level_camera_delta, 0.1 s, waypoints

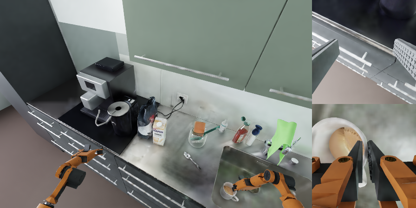R 483 999 338, -6 98 17, 100 6 1, 6. L -376 815 507, 1 68 74, 100 -2 0, 73. Base. Camera 1098, 0 66 75, 100 0 0

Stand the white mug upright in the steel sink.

R500510500501500500494 L500500500 B500500500
